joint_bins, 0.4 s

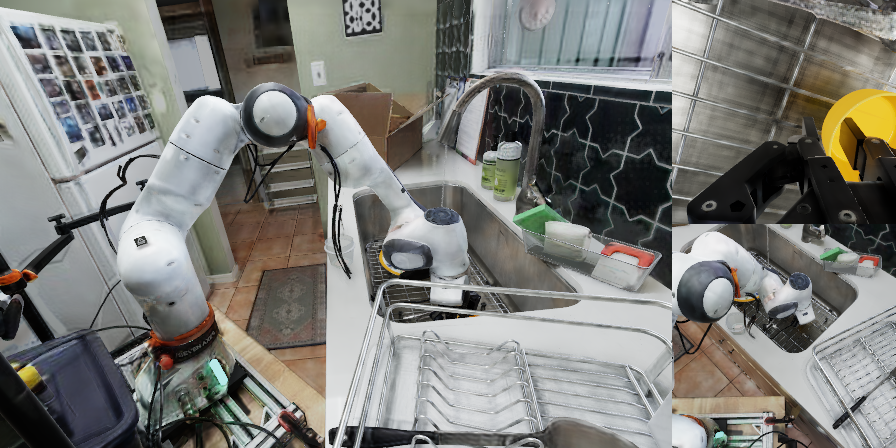R joints -17 41 -17 -115 41 161 48, 499 -373 51, 16 -7 -98, 89 -42 18, 24. Camera -124 -642 697, 61 66 -44, 69 -72 -12

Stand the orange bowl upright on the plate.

127 127 129 127 128 128 128 0
